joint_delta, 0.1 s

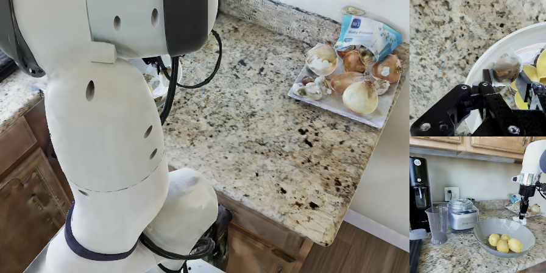R joints 64 0 -34 -131 -1 133 -16, 450 257 163, 1 -1 -100, -73 68 -2, 36. Camera -168 -206 846, 54 31 -78, 49 -87 0

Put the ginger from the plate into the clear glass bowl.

R506505506530510481529464
